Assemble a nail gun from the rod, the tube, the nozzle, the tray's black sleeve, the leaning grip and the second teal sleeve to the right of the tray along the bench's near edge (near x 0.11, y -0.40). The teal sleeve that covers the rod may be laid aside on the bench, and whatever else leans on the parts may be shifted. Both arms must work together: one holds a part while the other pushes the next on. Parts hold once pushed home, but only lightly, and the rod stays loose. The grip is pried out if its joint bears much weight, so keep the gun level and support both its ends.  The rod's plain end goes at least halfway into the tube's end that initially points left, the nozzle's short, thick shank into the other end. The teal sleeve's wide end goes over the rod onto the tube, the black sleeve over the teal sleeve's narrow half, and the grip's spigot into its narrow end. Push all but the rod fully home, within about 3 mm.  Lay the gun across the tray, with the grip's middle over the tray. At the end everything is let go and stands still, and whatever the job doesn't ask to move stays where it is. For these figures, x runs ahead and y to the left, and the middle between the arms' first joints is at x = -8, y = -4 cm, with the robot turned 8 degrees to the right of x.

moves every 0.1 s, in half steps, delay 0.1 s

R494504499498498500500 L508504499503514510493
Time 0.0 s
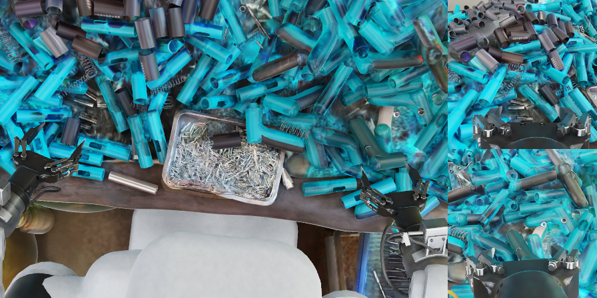C581 R579784288487560579599502515088e567727141 L419780304532558575593499462088e401732156

R486506498496498500500 L516506498506526519493
R467514492490494501500 L518512496505530522495
R452520490484492502500e547474508 L520514496504532520500e440466521
R442524489482490500500e562470515 L516512496504530520500e446468521
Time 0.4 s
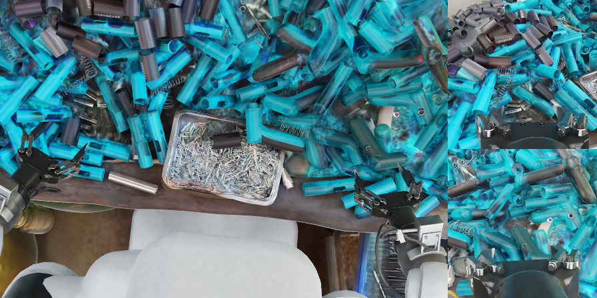C581 R574786286485564575599503517088e570726141 L422781304538558572584512446082e394729158

R432528484480488500500 L513514494504526518500
R440522487484490502500 L511510495504520514500
R442518489484490504481e560484527 L509510495501518512492
R440524483480490502481e585468540 L512508497504520514492
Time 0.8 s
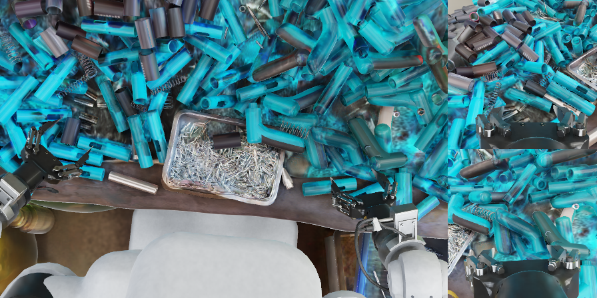C581 R563792283480573565597507523085e581722145 L425782303543561567571524433081e386724162

R433528476480486500487 L510508499504520516494
R456516485488492501500 L508506497501512508500
R459518481488492501471e571460552 L510506497501514510500
R446524472482490502471e590456578 L512510497504522516500
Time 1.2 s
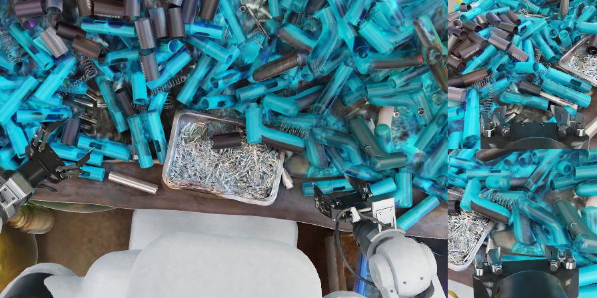C581 R552796280475580554596511527065e597716155 L427783303545563563560531426074e381722166

R448522472484490502481 L512508497503520512500
R455518477486492502473 L512510497504522514500
R453518482486492502477e558488582 L516510496506528519500
R466512488490492501485e552482576 L518510496507532521492
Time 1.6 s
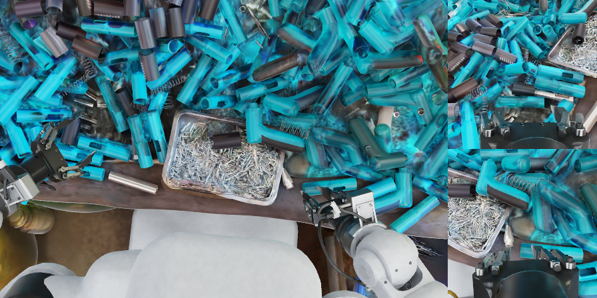C581 R543801275471586543594516531029e610711168 L429785302548566558543540419074e375720171

R479508491494494501500 L519512494505532522492
R491504495 L518512496505530522495
Re523472538 L520510496507532521500
Re528462545 L522508497507532521500
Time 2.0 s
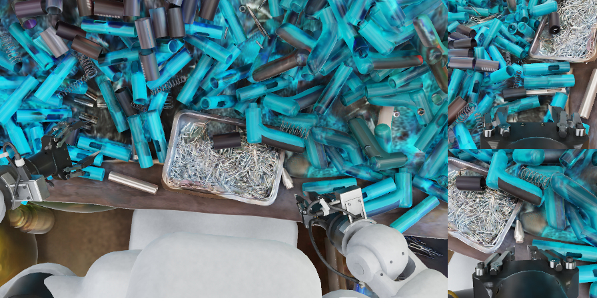C581 R539802273470587539593518533020e616709177 L433787302549572550516549414067e367716179

L522506497507532521500
L522506497507534521492
Re519472536 L522508497507532521492
Re524460551 L522508497507532521495
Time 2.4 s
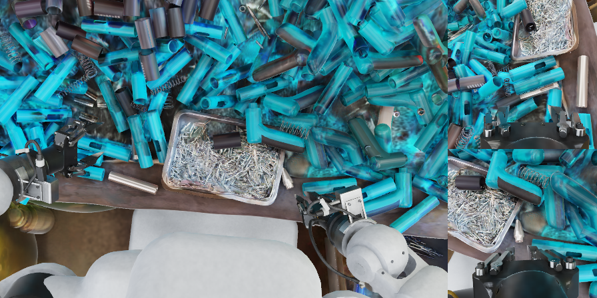C581 R539802273470587539593517533020e620704182 L436789301547577542488553416063e360711190

L524506495507532521500
L522506497507532521500
Re515472540 L522506495507534521500
Re518468546 L520508496507534521492
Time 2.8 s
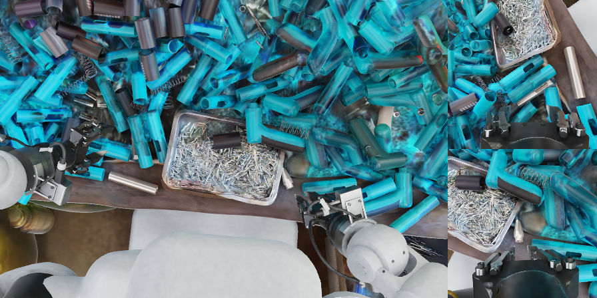C581 R539802273470587539593517533020e622701186 L440791301543583536461553425060e355706203

L522508495507532521492
L522508495507532521494
L522506495507532521500
Re510482529 L520508496507532521500
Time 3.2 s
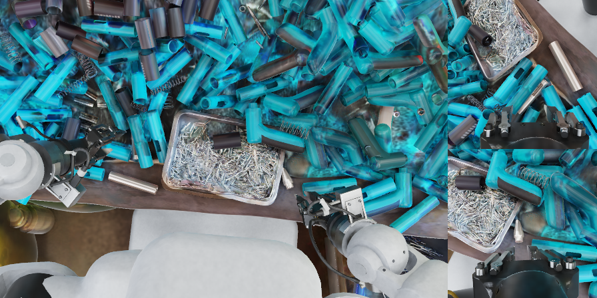C581 R539802273470587539593517534020e623697190 L444793300537588531436548440052e351698219

Re509482527 L520508496507534521500
L520508496507534521493
L520508496507532521493
L517510494505530522495
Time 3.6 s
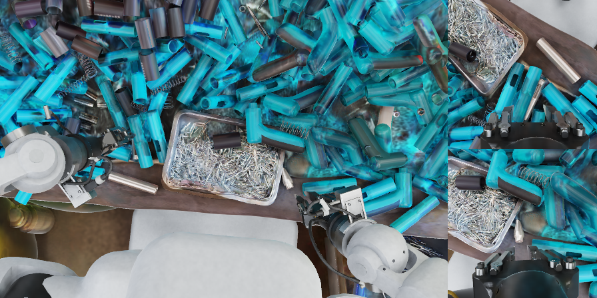C581 R539802273470587539593517534020e624695193 L447794300530591528417539459048e352687239

L515508494504526518500
L514506496504522514500
Re504492516 L511506495503518512500
Re504492516 L510504497503518512500
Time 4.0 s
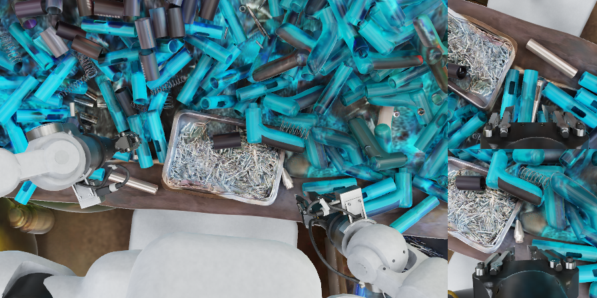C581 R539802273470587539593517533020e625695194 L450796300523594526408530476045e357679255

L511504495504518514500
L510504497503516512500
L507502495500508504500
hold
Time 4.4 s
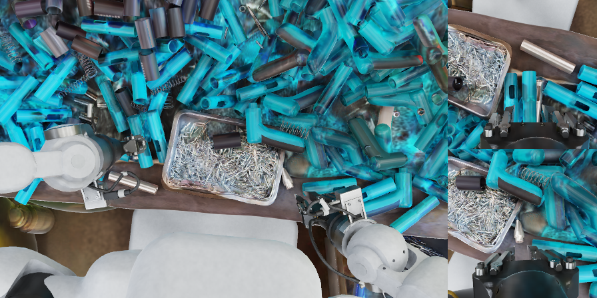C581 R539802273470587539593517534020e625694195 L452796299519595526404523487045e362675264

hold
hold
hold
hold
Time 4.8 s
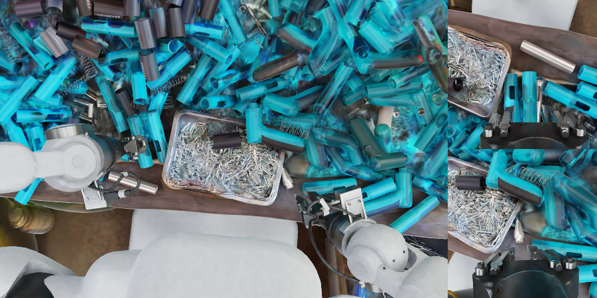C581 R539802273470587539593517533020e625694196 L452796299519595526403523487045e362675265

R498504502502500498500 L500504500
R497508504504502498500 L500508502
R494512501504500498500 L499512504
R496512500504500498500 L499512506500498500500
R498512500504500498500 L499510506
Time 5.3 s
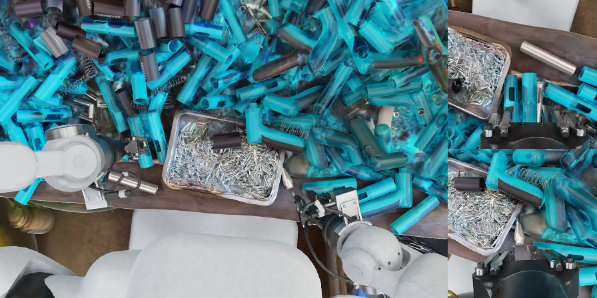C581 R538803274471586542593515533020e626692203 L452798299519595526404523487045e363676266

R498512498504500498500 L499510506
R498514500504500498500 L499512506498498500500
R496514499504500498500 L499512506
R498514498504500498500 L499510506
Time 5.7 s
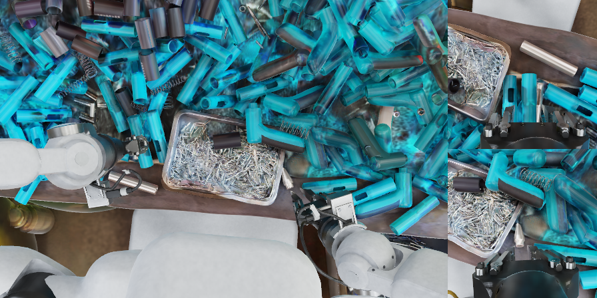C581 R537805275473585545594512533020e627691214 L452800300519595525404523485045e364676268

R498514498504500498500 L499510504500498500500
R498514500503500496500 L499510506
R498510498 L499508506
R496510500 L499510506
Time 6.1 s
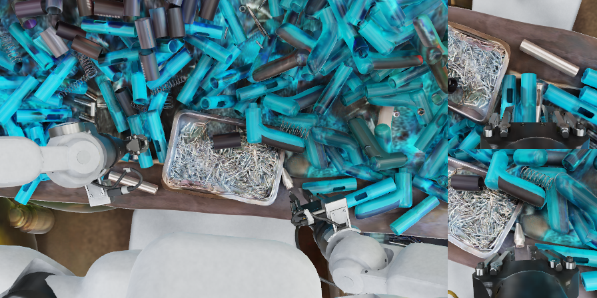C581 R536808275475584548594510533020e627691226 L452802300519595525404523484045e364677269

R499510504502500500500 L501512506
R499512506 L501512506
R501512506 L501510506
R501510506 L501510506
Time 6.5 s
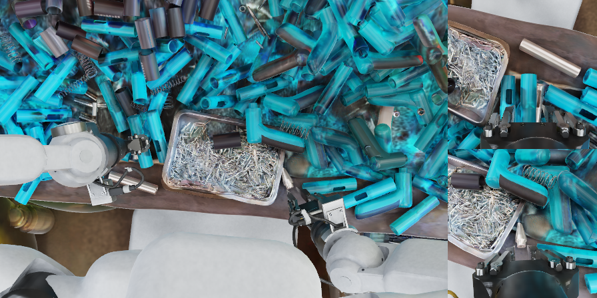C581 R535809276474584548594509533020e626691232 L452804301519595525404523484045e366678271

R499510506 L501512506
R499512506e491502541 L501512506
R500510504e491502539 L501510506
R500510504 L501510506
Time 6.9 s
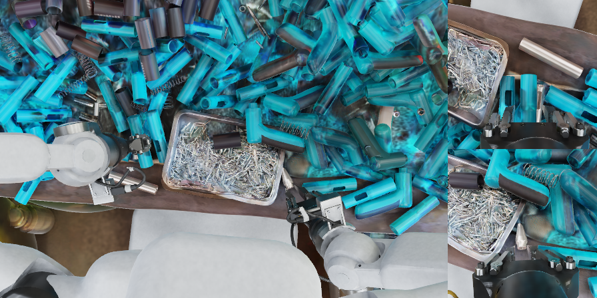C581 R535811277474584548594510533020e625692238 L453806301519595525404523484045e367678273

R501510506 L501510506
R501510506 L501510506
R500506504502500498480 L501506506500498502460
R500502502502500498480e496502515 L499502504500498502460
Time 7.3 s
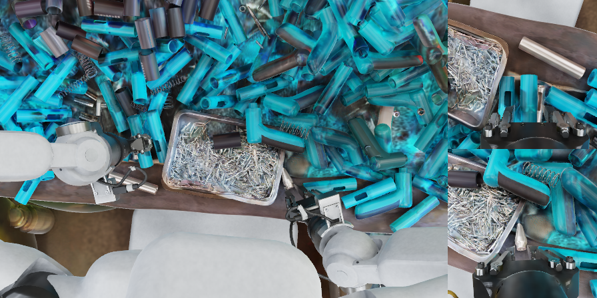C581 R535813278475584548594509533018e624692242 L453808302519595525404523484039e368679275

R500500500500500500486 L499500504500500500468
R502500498500500500486 L498500502500500500472
R502500500500500500486 L499500504502500500472
L499500504502500500472
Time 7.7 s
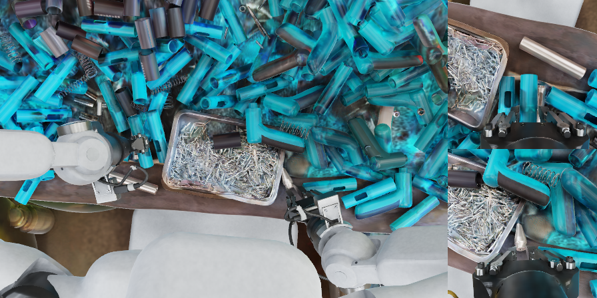C581 R535813278475584549594508533015e623693243 L453808302519595525404523484029e368679275

hold
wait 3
R499500490500516500490 L498478502
R500500480500532500490 L496456502
R493500473497530504490 L491440511498502498490
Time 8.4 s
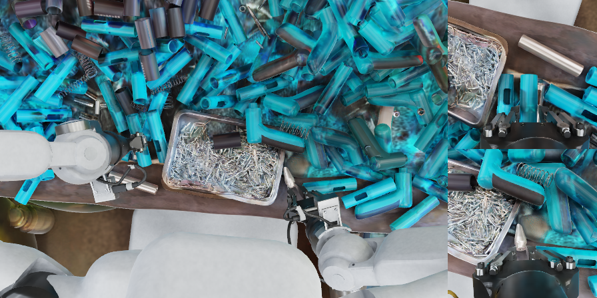C581 R536813278480583552597508525015e622695246 L452806302518595525404522483029e367678273

R491500477497526508490e474528554 L482434518494502497490
R494500483499524508490e471524558 L477436527496500497490
R496502482499518508490 L462464539490502497490
R496502482499518512490 L449492543481506494490
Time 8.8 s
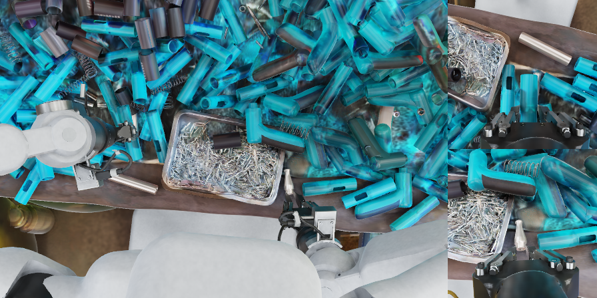C581 R534813274486583554599513506015e618701254 L448794304520596518404523484029e361675261

R498502486500520516490 L436502554481504494490
R499502492499512510490 L454502540490500497490
R499502492499512510490e501508496 L460514535490500499490
R495500491502520516490e503514490 L455526530483504496490
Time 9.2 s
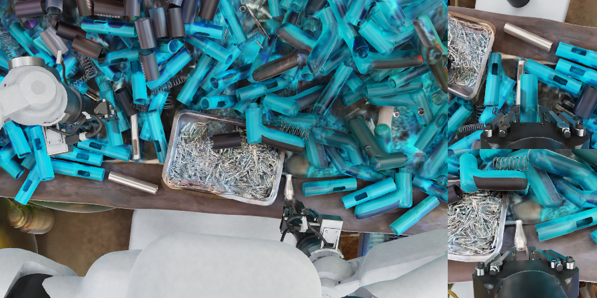C581 R534813272485582556597522494015e619704251 L439795311524597506404525485029e360675259

R498502484500518514490 L450528534486502498490
R499502488499514512490 L465544524
R497502492499514512490 L479562513
R497504492499508506516 L488552501
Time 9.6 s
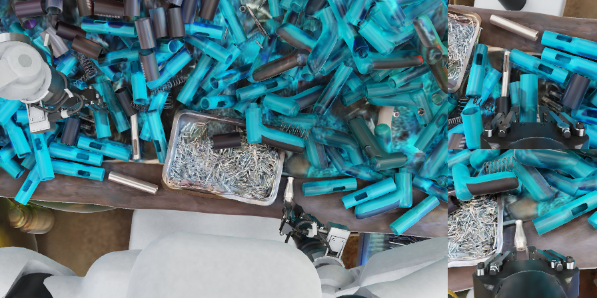C581 R533813270483580558593532483015e620706249 L431802317526597498404525485029e362675264

R502502500502504502516 L496530499e513498523
R498500500504502500513 L502512500500502500516e510492515
L500504500500502500516
L500502500500500500513
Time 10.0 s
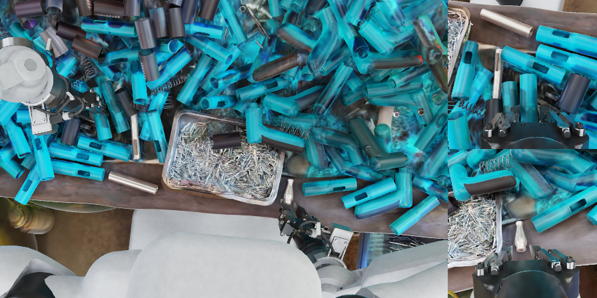C581 R533813270482580558592534481029e620706248 L430807317526597498404525485036e364675267

hold
hold
hold
hold
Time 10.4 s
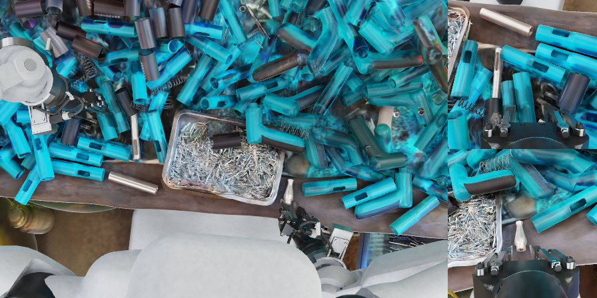C581 R533813270482580558592534481029e620706248 L430808317526597498404525485044e364675267

R500496496
R501492492
R504478483 L494470499500500500495
R506466479500502502500 L486440500500500500495
R498456496496494513500 L509438491507500505500
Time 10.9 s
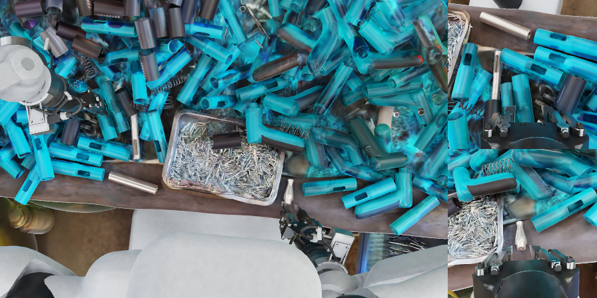C581 R534810268483579558592534481029e622703241 L429804316525597497404524485041e363674266

R493448521494486521500 L533454474509500511500e500468484
R495446539497490523500 L557478455507502511493e516470514
R495452541498494520500 L555496457508504513493
R497458539500494518500e465510349 L549504458505504511495
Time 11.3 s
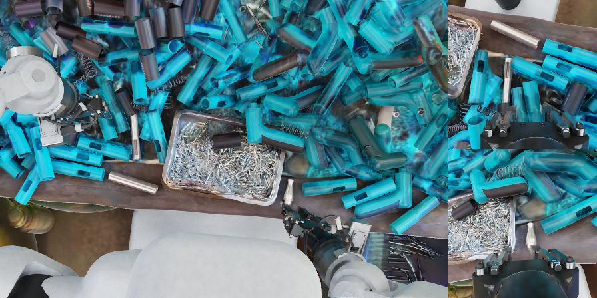C581 R531801269466579551588545488029e626692204 L435797311517599503403517485036e363670264

R504470532501496510500e481498444 L544504464505502507492
R502484516499496506500 L537504471505502505493
R502486514499496506500 L529502474503502506495
R502490514500498504500 L524502481503502506500
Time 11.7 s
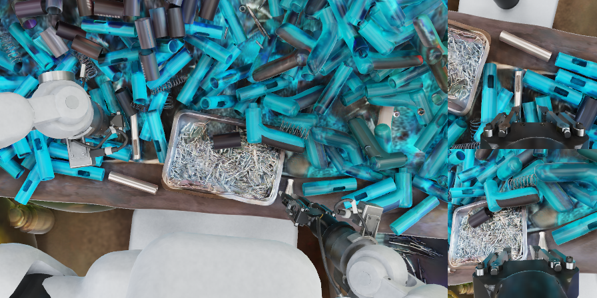C581 R530795273458577549585552491029e622693185 L442798305511599507402512486027e368668271

R503492512500498504500 L520500485
R501492508 L517500488500502502500
R503494510 L511500491500502504500
R501494506500498502500 L511500493
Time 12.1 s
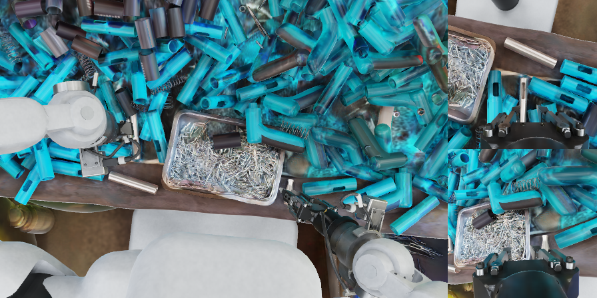C581 R531794275455576548583554492029e621693183 L445799302508599508401509486026e371667275

R499494504 L509500495
R503494508500500504500 L504500500
R501492508499498504500
R503494510
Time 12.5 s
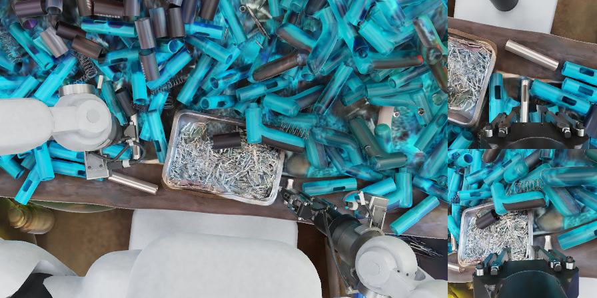C581 R530793275453575546582556493029e621693183 L446799301507599508401508487026e373667277

R501494508
R500498504
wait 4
Re489518475
Re476536455
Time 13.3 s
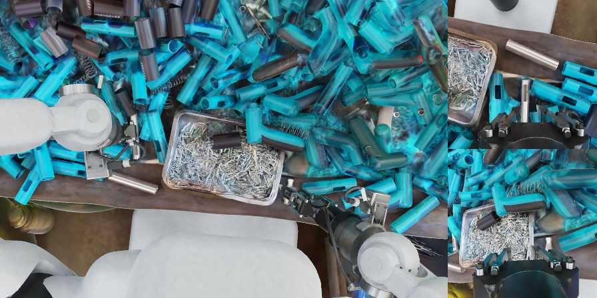C581 R530792276452575546582557493029e620694182 L447799302507599508401508487026e373667277

Re471544447
Re467548448
Re461554444
Re455560443
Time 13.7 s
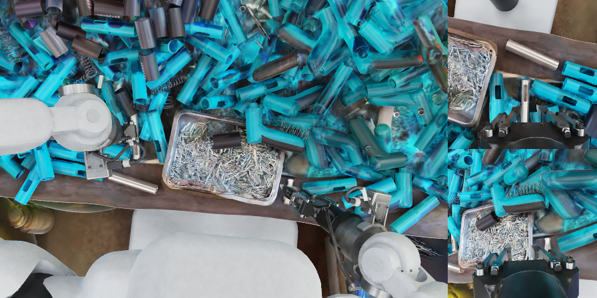C581 R531792276453575546582556493029e616701174 L447799302507599508401508487026e373667277

R496500500e451564444
R496500500e447566446
R494500501
R494498501
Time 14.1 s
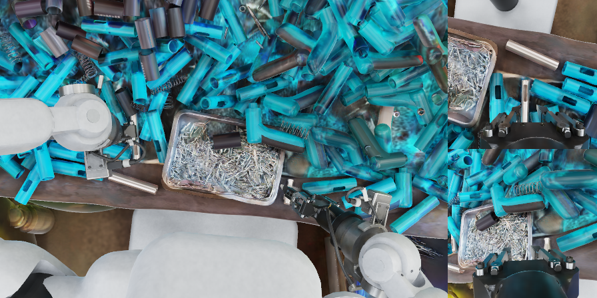C581 R531792276453575546582556493029e610709166 L447799302507599508401508487026e373667277

R496500499
hold
hold
hold
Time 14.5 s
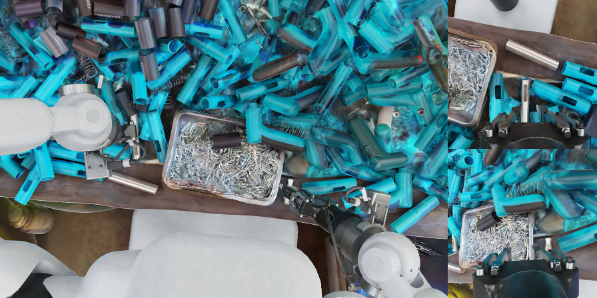C581 R530792276452575546582557493029e608711164 L447799302507599508401508487026e373667277

hold
hold
hold
hold
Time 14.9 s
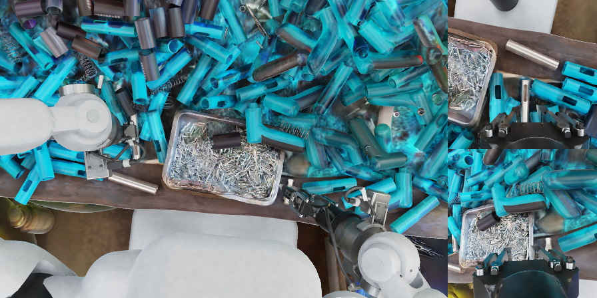C581 R530792276452575546582557493029e608713166 L447799302507599508401508487026e373667277

hold
R478500521503494492500
R459500541504490483500
R446492549506486483500e576526658
R444492549508486481500e546552649
R447496547507484477500
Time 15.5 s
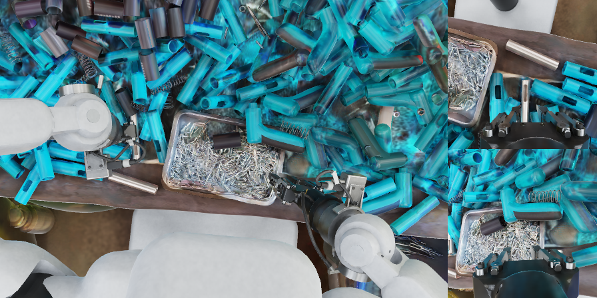C581 R523793284459579545589546500029e616721185 L447799302507599508401508487026e373667277

R443492545508486483500
R437492542508480485500e459604592
R433498532508474481500e461582608
R457498523506482487500
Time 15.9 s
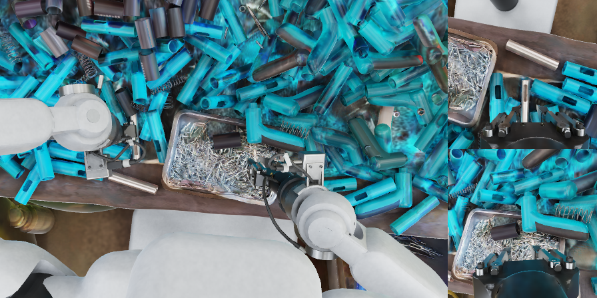C581 R512793292465583544594532514029e611742204 L447799302507599508401508487026e373667277

R453500510505480493500
R448506502507472489500e489514578
R439504495507466489500e508486602
R446504490507464489500
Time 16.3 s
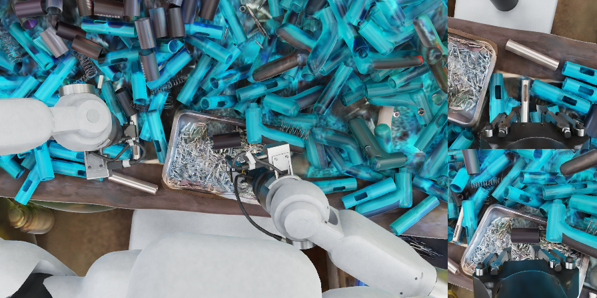C581 R501793293464583542592524533029e606749220 L447799302507599508401508487026e373667277

R447506482507464491500
R449506478507464493500
R449506476505464493500e503448604
R451506480505464491500e495444609
